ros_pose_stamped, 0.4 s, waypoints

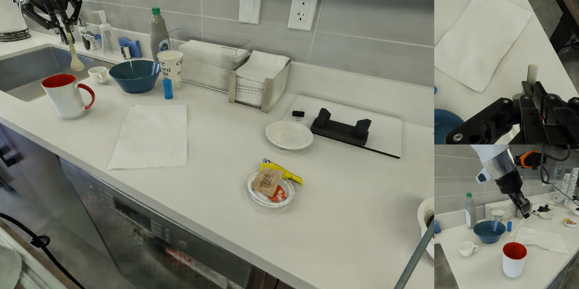R 420 209 223, -19 -51 -84, -92 38 -3, 10. Camera 66 -427 399, 67 40 -63, 51 -86 0
pose: {position: {x: 0.4203, y: 0.2095, z: 0.2233}, orientation: {x: 0.530, y: -0.798, z: 0.169, w: 0.230}}
gripper: {position: 0.0102}

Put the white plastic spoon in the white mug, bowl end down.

pose: {position: {x: 0.3918, y: 0.2499, z: 0.2394}, orientation: {x: 0.515, y: -0.780, z: 0.199, w: 0.295}}
gripper: {position: 0.0000}
